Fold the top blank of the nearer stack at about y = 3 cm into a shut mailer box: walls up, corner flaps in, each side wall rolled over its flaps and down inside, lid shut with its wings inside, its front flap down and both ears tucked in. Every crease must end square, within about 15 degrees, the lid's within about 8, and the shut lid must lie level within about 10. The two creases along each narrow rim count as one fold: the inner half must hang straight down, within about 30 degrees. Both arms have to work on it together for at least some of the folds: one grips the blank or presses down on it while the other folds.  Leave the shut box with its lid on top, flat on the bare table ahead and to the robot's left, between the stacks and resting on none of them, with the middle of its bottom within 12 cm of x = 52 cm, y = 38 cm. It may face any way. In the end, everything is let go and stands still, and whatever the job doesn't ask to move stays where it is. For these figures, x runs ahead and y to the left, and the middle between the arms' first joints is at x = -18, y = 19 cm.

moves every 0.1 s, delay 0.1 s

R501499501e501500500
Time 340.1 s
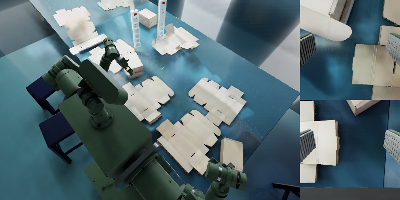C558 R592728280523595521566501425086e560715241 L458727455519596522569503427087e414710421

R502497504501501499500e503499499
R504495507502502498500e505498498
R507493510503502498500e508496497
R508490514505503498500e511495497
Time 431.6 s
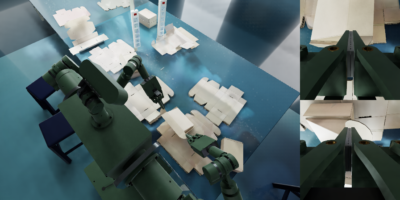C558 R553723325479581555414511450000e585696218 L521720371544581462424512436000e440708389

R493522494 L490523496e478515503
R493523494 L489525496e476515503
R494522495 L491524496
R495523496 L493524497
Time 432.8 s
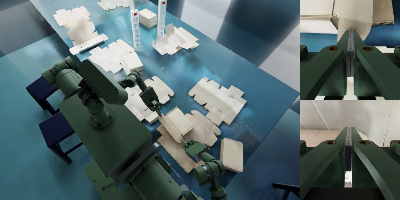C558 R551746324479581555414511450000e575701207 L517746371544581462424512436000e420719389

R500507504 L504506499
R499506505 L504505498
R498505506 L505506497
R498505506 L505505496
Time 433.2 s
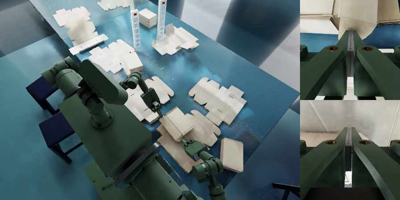C558 R551749326479581554414511450000e574703208 L519749370544581462424512436000e420719388

R498505506 L504504496
R499502503 L502503498
R499500501 L501501499
R504490492 L493489506
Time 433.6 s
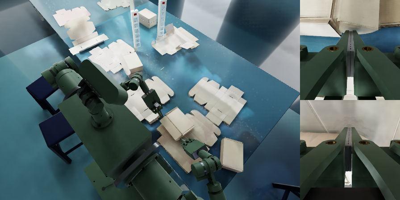C558 R550750328479581554414511450000e574703209 L521750369544581462424512436000e421719388

R508479483 L486479513
R510476481 L486476515
R510476481 L486476515
R509483488500500500514e509487489 L492483512500500500514
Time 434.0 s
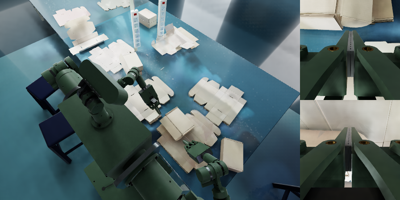C558 R553742321478581554414511450000e577700205 L515742374544581462424511437000e422718390

R508490495500500500513e507491495 L498490508500500500513
R507492498500500499529 L500492507500499500529
R507493500500500499519 L501493507500499500520
R507493499500500500528 L502493507500500500529
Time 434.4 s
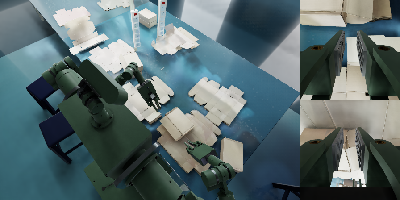C558 R556737319479581554414511450021e579696203 L514737378544581462424511436021e424717393

R507493499501500500518 L502493507500500500519
R504496500501500500512 L501496504500500500512
hold
hold
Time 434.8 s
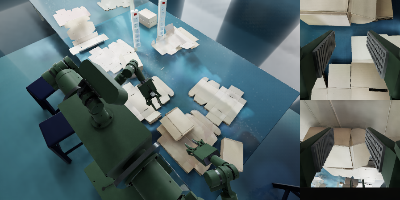C558 R558735319479581555414512450043e580695203 L514735380544581462424511436043e426716394

hold
R486500508499503494485 L519498495501501497491
R472499517498506488485 L537496491502502495491
R464498520499505488473 L540495490503502495483
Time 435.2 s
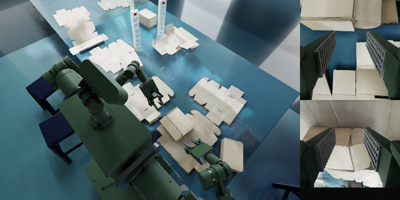C558 R555736321487583554413517453032e580698209 L520734378546580462424514437037e428715394

R466497521500505488487 L540495490503501495491
R465499522500504489479 L542495489503501495483
R466501523500503491491 L541495490503502495490
R471508522500501495500 L541495490503502494487
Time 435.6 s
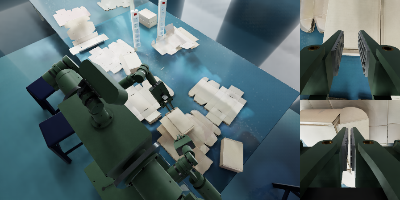C558 R541735330507585553414532460001e575705236 L538733373552578465424523439015e436711393

R474513523 L541496489503502494495
R479516521 L529499491502502497491
R479516521 L519501494502501498500
R488509512 L514505494
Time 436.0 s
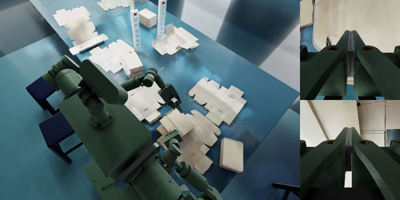C558 R531741340509584553415534461000e568708248 L553732369556576466424530442000e442707392

R497502503 L510509493e502497505
Re495503498 L509509493e502497507
Re495503498 L509510494
L510510493
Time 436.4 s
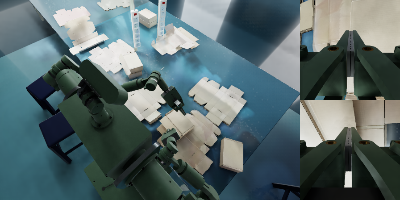C558 R530742342509584553415534461000e566709250 L558735366556576467424531442000e443705393

L510509493
L505505497
L501501499
hold
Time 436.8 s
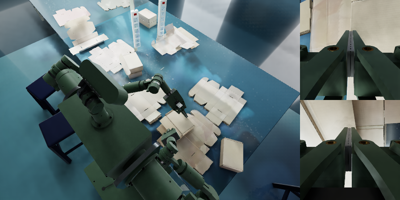C558 R529742342509584553415534461000e565709250 L561738364556576467424531442000e444705392

hold
hold
hold
L500501500
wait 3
L500503500
L500504500
L499502500
L500501500
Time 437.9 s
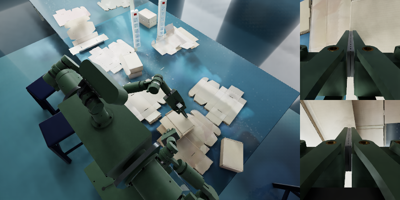C558 R529742342509584553415534461000e565709250 L561739364556576467424531442000e444705392

L500501500
L500502500
hold
hold
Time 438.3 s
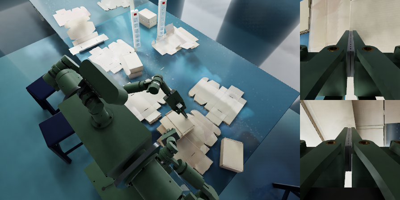C558 R529742342509584553415534461000e565709250 L561739364556575467424531442000e444705392

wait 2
R501505501
R503510502
R504511502
R504511503
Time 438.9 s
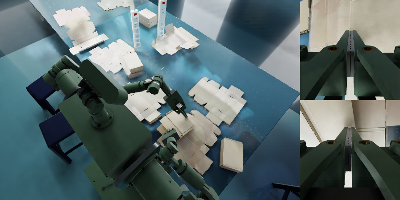C558 R530745342509584553415534461000e566709248 L561739364556575467424531442000e444705392

R506510504
R508508504
R509507505
R509507506
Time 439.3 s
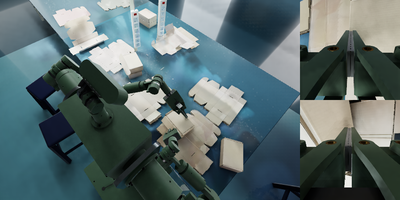C558 R533749344509584553415534460000e567709246 L561739364556575467424531442000e444705392

R509505506
R510503506
R506501504
R502500501
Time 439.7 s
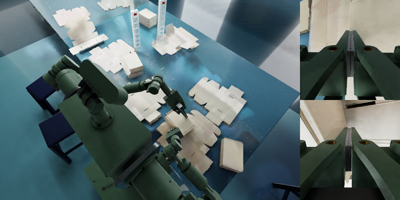C558 R536751346509584553415534461000e569708245 L561739364557575467424531442000e444705392

R495491492
R489483483
R492489489
R498498498
